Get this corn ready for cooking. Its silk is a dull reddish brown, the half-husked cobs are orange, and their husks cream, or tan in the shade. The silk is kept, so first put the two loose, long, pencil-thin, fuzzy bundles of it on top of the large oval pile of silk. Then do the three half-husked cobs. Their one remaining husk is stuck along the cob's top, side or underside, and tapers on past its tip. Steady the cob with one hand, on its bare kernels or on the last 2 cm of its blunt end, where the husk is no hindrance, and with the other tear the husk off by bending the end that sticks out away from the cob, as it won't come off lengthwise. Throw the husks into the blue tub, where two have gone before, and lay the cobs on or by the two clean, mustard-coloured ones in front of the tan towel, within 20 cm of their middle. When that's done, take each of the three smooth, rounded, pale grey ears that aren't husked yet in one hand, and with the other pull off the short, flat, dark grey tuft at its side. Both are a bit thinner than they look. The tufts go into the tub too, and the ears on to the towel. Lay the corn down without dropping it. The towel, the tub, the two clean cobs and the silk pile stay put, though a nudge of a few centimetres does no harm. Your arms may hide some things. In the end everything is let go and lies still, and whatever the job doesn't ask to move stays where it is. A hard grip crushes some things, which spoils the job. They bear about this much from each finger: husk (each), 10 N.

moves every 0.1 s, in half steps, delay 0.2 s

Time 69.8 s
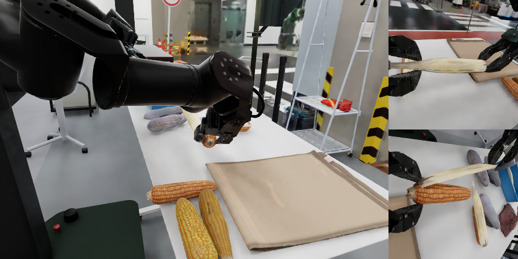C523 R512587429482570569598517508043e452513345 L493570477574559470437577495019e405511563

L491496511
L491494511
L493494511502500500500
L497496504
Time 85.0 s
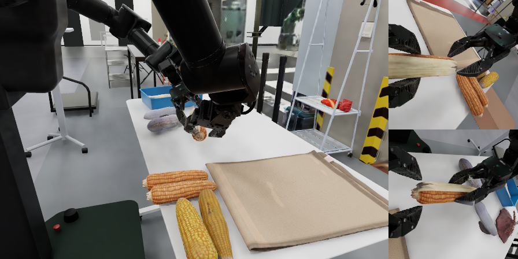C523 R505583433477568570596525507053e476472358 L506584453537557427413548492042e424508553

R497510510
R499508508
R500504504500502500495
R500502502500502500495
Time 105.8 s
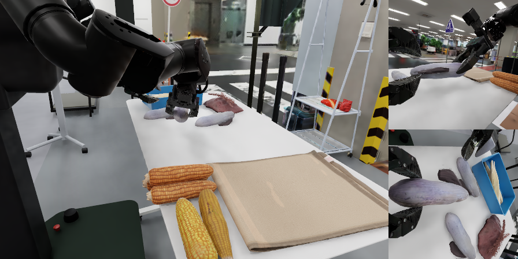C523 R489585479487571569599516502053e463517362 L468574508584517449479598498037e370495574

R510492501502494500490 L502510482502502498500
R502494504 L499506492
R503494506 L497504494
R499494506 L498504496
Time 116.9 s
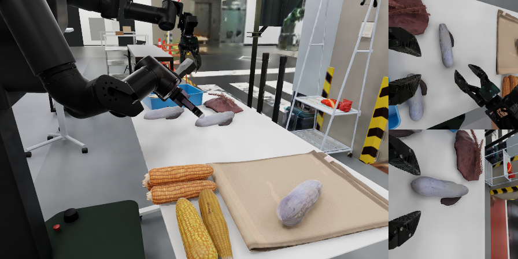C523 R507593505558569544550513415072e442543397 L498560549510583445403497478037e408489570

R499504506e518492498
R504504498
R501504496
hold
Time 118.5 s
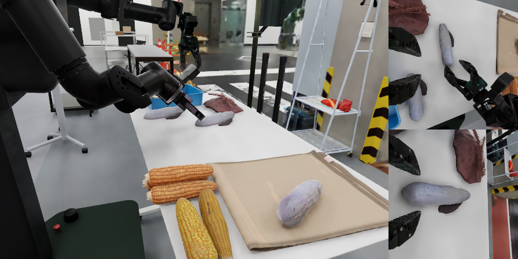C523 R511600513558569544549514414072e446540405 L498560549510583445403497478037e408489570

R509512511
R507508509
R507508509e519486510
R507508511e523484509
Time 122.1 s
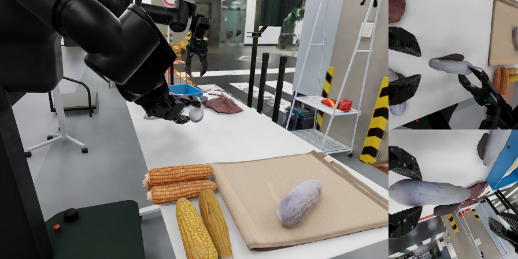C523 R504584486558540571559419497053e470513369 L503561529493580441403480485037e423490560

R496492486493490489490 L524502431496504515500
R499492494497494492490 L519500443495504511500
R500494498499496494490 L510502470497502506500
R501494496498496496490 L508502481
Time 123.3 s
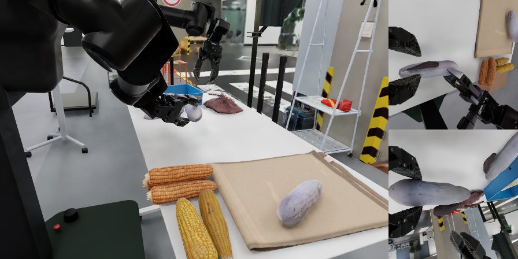C523 R502582482554538575547412511053e471507365 L510561507477575438406466493037e440492541

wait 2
L493518491
L484538482498496498500
L478546472
L478544468
L485538462
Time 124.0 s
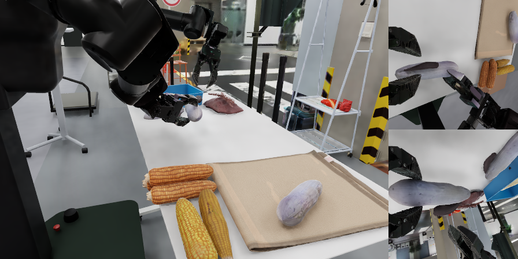C523 R502582482554538575547412511053e471507365 L508566505479575437406467491037e439494543

L486538466
L491528477
L494516483
L499506492500500500464
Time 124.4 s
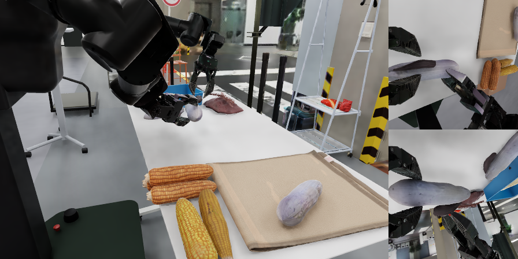C523 R502582482554538575547412511053e471507365 L505573499479575437406467491037e437498544

L500500496500502500464
L500498496500502500473
L502500498500500500492
L502500498500500500495
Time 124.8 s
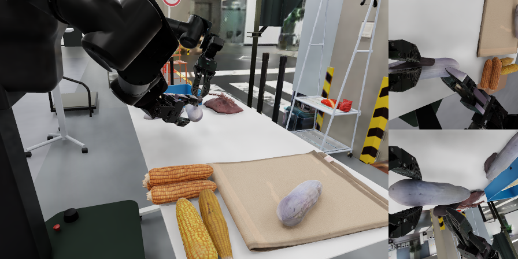C523 R503582481554538575547412511053e471507365 L504575498479574437406466492007e437499544

L502500498500500500495
L500500498500500500495
L504486500
L510474501
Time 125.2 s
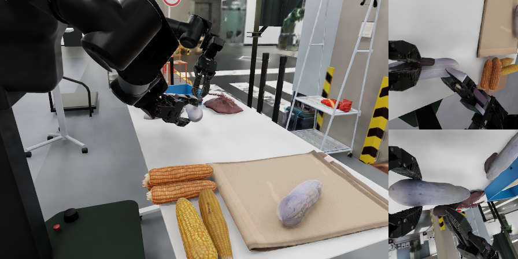C523 R503582481554538575547412511053e471507365 L505575498479574437406466492006e437499543

L518450502
R496506499 L526432499
R493514495 L522444495
R491516493 L515466490
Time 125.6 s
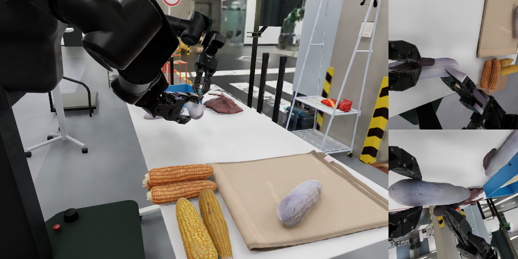C523 R503580482555536576546411509054e472507365 L506571499478575437407465491006e438497543

R504498500
R504498500
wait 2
L495500521502498498495
L489502542505494493495
R510502483505506505490 L482504579509490489495
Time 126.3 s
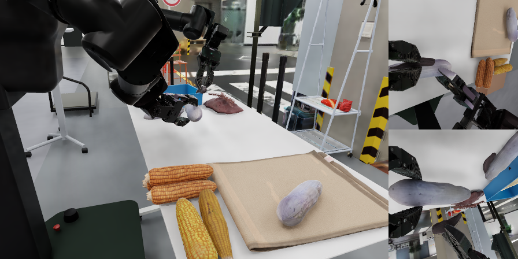C523 R502582482554538575547412511053e471507364 L508565498479575437406467492006e438494544

R518504466507510511490 L472504600510488487495
R534512433511520521490 L468506619512486486495
R544512414514526529490 L465506623514486484495
R553514395516532532490 L465508625514486484495
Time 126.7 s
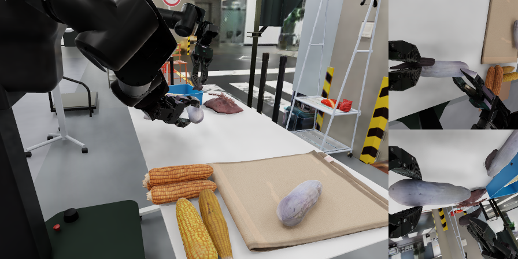C523 R504582477555539574553415505053e469506360 L504566515490580440405475482006e427493556

R555514390518534534490 L463510625514486484495
R557516388519534536490 L463510622514486484495
R557516388517532536490e452482441 L463510624514484484496
R557514388517532536490e455482447 L465508623514484484496e423504528
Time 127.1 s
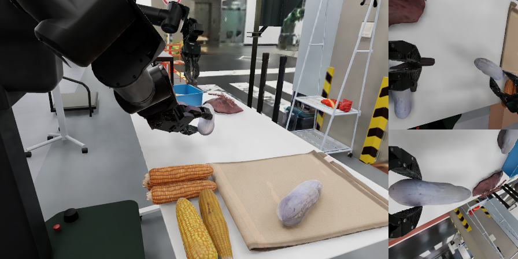C523 R514585457560544567571432481053e462502348 L497567541506586449405489470006e411490568

R556512386519534536490 L463508625514484484496e428504521
R557512388518534534490 L465508623512484484496
R556514386518534534490 L463510627514484484496
R555514388518534534490 L463512627514484484496
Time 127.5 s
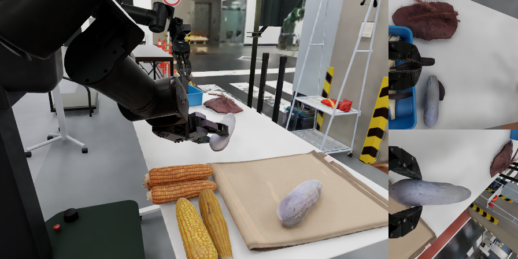C523 R524589436561553559579457456053e455498338 L491569567521589459409503459006e395489574

R554514386516534534490 L461514626512484486496
R555512388516532534490 L470542598511488489496
R557510388518532534490 L479570573509490493496
R559510394516532532490 L484580532
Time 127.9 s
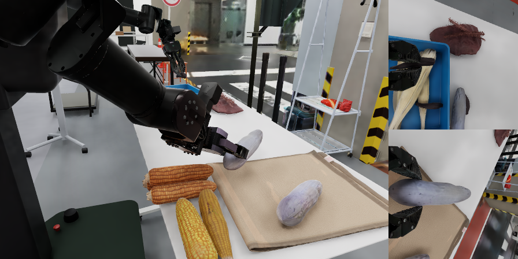C523 R534592414559562552573485434053e451494334 L484571592536589470415518451006e387489576

R556514398516530530490 L491572507
R538530435510520517490e505522509 L498548498
R522548467503510508490e506538517 L498532498
R500546496503502506490 L498516500500500500538
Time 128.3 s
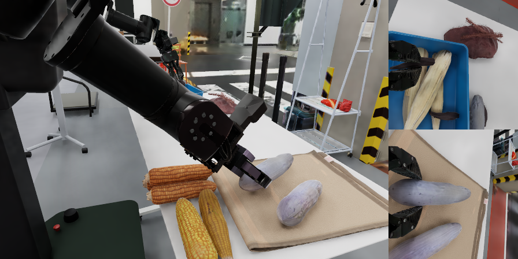C523 R544596393555569547558509419053e451493334 L482584598538589474417521449006e389493574

R500530498 L498508498500502500538
R502510500 L500504498500502500531
R498506500 L502504498500500500513
R498502500500500500521
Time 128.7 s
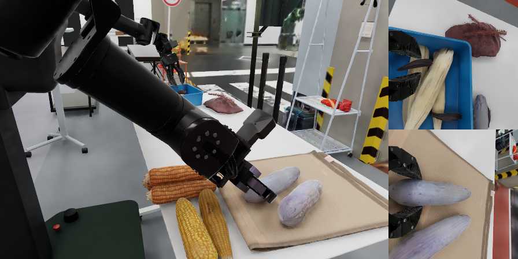C523 R546603391554570547556512418053e452498336 L482586599538589474417521449034e390495574

R498502500500500500521
R496502500500500500519
R496502500502500502509
hold
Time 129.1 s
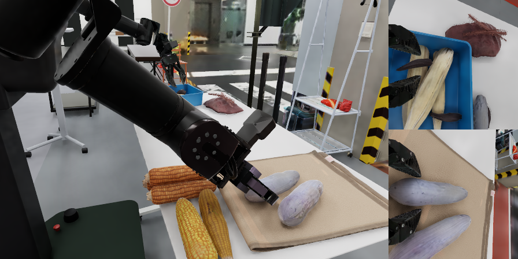C523 R546603391555570547556511418068e452498336 L482587598538589474417521449042e390495574

hold
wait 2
L498480500
L498460498
L490436481498486496500
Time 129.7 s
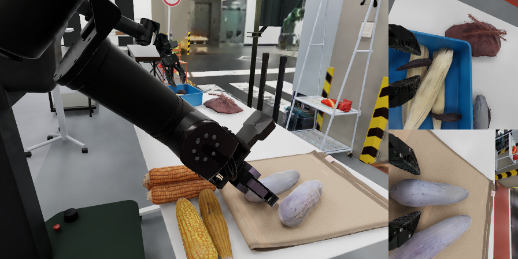C523 R546603391554570547556512418073e452498336 L482587598538589474417521449042e389494574

L481424458493474493500
L465444426491464489500
L458466408488456487500
L443492394487456492535
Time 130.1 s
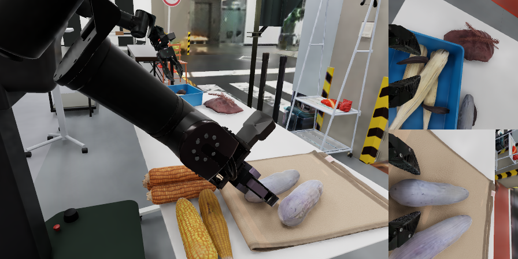C523 R545603391554570547556512418073e452498336 L479576593545586477426522436042e377486576

L441500398487454492535
L441512398485454492527
L441518400485454494510
L441528398485454494500e475474491
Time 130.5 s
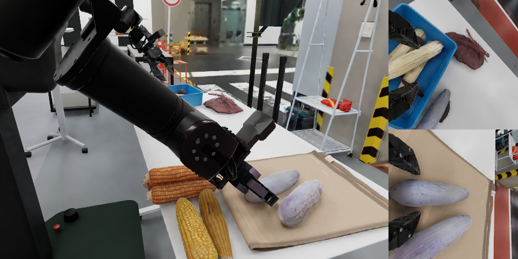C523 R545603391554570547556512418073e452498336 L470573575559580489456521413070e359477575

L443530400487454492500e489486495
L439544399485454492500
L437552397483452492500
L437562397481454494500
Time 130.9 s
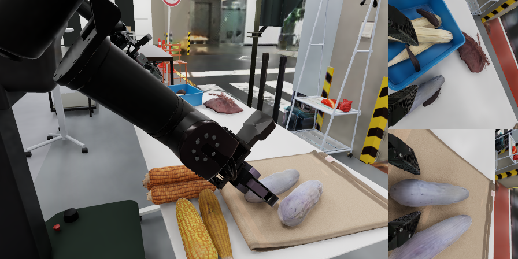C523 R545603391554570547556512418073e452498336 L461577557567574505492515401076e355475573

L439566399483456494500
L450560420487466496500
L457554433488476499500
L476532467494484501500
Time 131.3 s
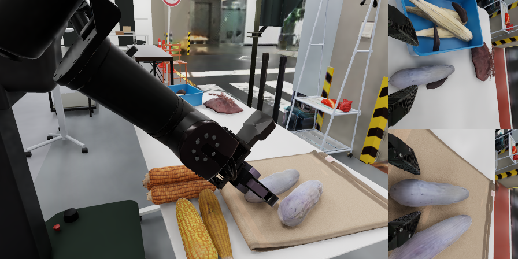C523 R545603391554570547556512418073e452498336 L451587539568570521526505403076e361486574

L485520478496492500500
L495508495
L496506499
hold
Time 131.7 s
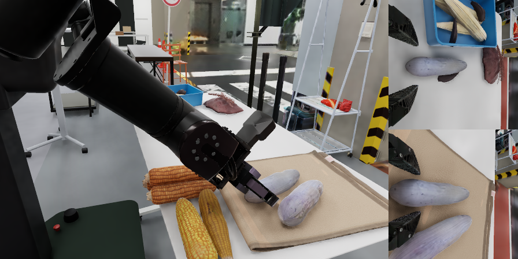C523 R545603391554570547556512418073e452498336 L447593532566571525535500406076e366497573

hold
L519520508
L532536514
L534528512
L530520512
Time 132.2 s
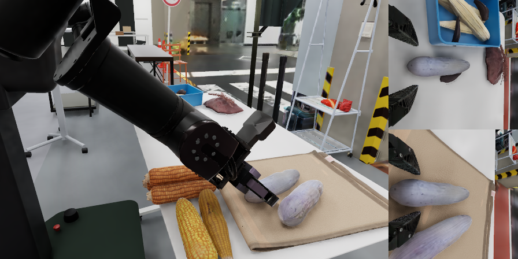C523 R546603391554570547556512418073e452498336 L448596532566571525535500406076e367499573

L528520511
L526518511
L521514509
L519510506
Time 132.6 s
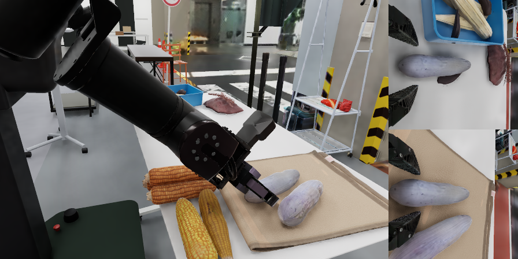C523 R546603391554570547556512418073e452498336 L452601534566571525535500406076e371502572

L517508506
L517508506
L517508506
L517508506
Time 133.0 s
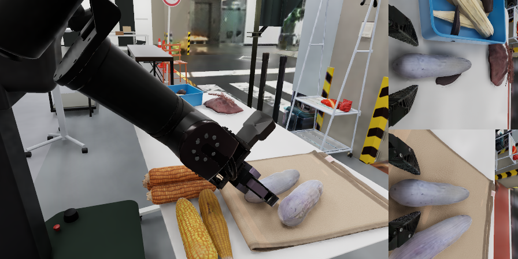C523 R546603391554570547556512418073e452498336 L455604535566571525535501406076e373504571

L513504504
L509500505500500498460
L506498503498500498460
L504498503500498498460
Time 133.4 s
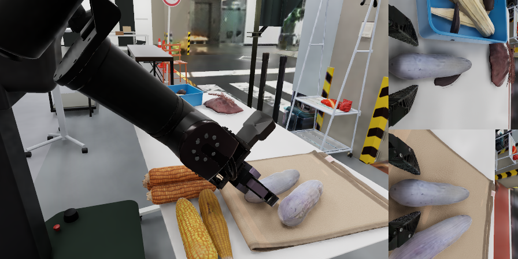C523 R546603391554570547556512418073e452498336 L457606535566571525535500406073e374506571

L503498506500498500460
L504498501500500500460
L504498500500500500460
hold
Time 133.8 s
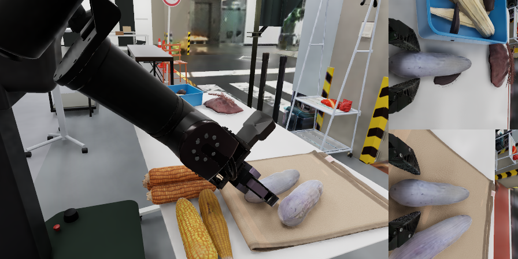C523 R546603391554570547556512418073e452498336 L457606536566571525536500407052e374506571

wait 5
L503482492
L506464483500496500490
L524470451500486498490
L536488419500478498490
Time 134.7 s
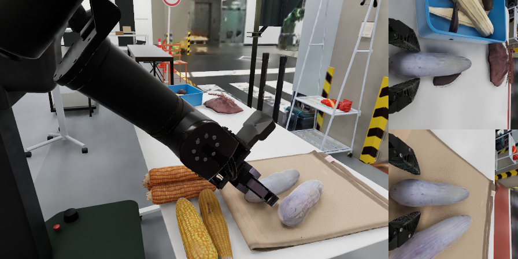C523 R546603391554570547556512418073e452498336 L458604535565571526537500407052e375507570

L545498390496478499490
L540502396498476498490
R496482497 L533512421498480498490e541582428
R491462491 L523524441498486500490e518564437
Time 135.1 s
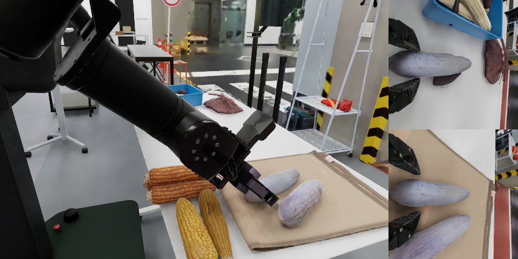C523 R546603391554570547556512418073e452498336 L464600520561570537551501414052e385519563

R476430499 L505528479500492502490
R461410513 L499524492
R440434556500498498500 L497516504
R428468589500496496500 L496506499
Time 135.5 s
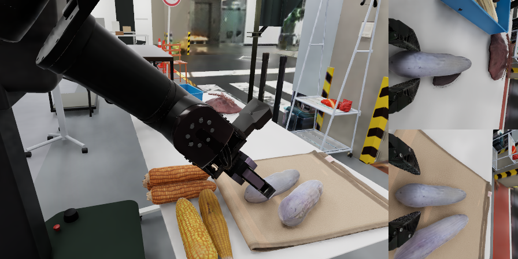C523 R541595390554570547555512417073e449492332 L469604510558570541558499418052e391530552

R414494616 L498502498500500500523e483508496
R413506610500496500500 L498502498500500500523e481508494
R415508613 L496504499498500500521
R414508618500496502500 L496504499498500500510
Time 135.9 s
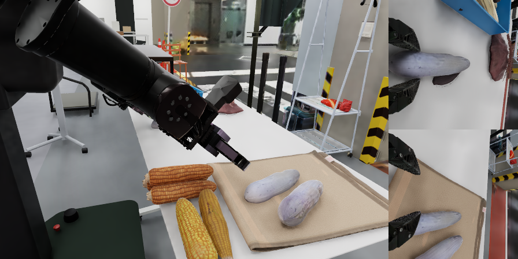C523 R529588406556569546556510418073e445488329 L469605510558570541558500419059e390531552

R414506616 L496502500
R414506616
R413508614500496500500e510568533 L492484499
R413506614e507578539 L489464495e476500503
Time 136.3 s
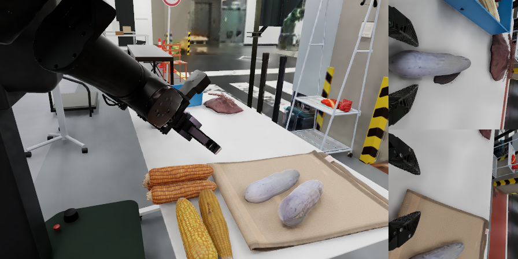C523 R514589427556570545556508418073e448495333 L469605510558570541558499419074e388531552

R416504615502496502505 L490436499500516502500e470472532
R417502613502496500505 L489416509500528504500
R417502613 L504420530500542504500
R411506614 L519434538500552504500
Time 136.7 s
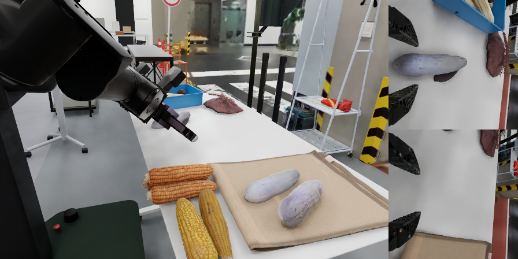C523 R498591449556570545557507418075e451509342 L466597509559572537552501414074e384527556

R413506614500496500500 L521446556505554505500
R417508609e483584593 L523450556502554504500
R417508609e474580598 L525452557504552503500
R419508607500498502500 L526454559504552503500
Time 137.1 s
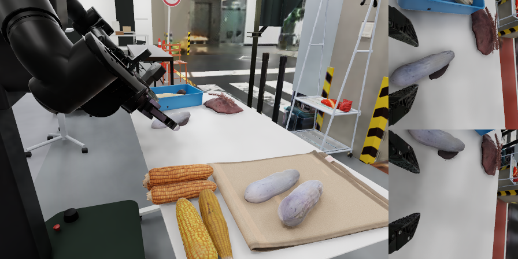C523 R482592471556569545558506419078e452525358 L467586515565575512515502401074e378505571

R424506602 L527454559504552503462
R427506596498498500500 L526456567506550503462
R443506576e459540578 L528456561504552503469
R453504560e459530558 L526456563505552505487
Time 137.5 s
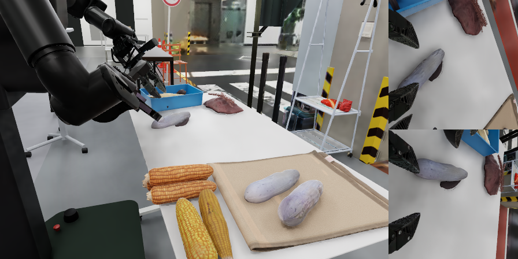C523 R468593491556569546559506419078e447538377 L470579524560578486475502403059e370487576

R474506531 L526456563505550505500
R486502520 L527458559502550504500
R497502506 L525462553503550506500
L523462552503548506500
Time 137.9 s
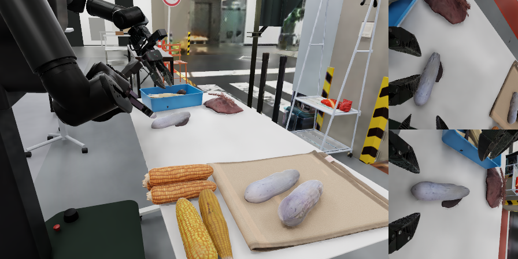C523 R460594502555570546559506420078e442543388 L473571535546582465438501421038e370483576

L523466541500538504500
L519474536500530502500
Re488506498 L513484521500520500500
Re486506498 L510492515500508500500
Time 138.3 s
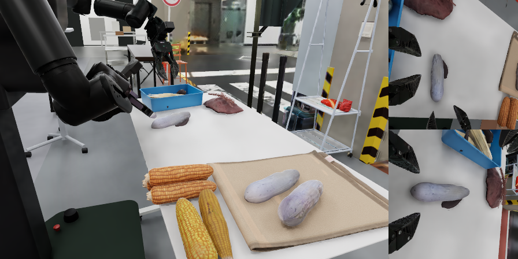C523 R460594502555570546559505420078e441543389 L476565543529584453416498446038e375485577

L505494507500506500500
L505494505500508500500
L504496503e506512497
L504498501e502512498
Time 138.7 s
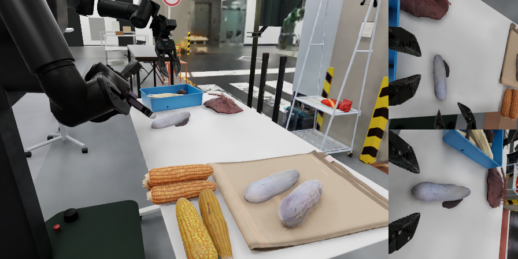C523 R459594502555570545559505420078e440544389 L477563546524584451412498453038e378486577

hold
hold
hold
hold
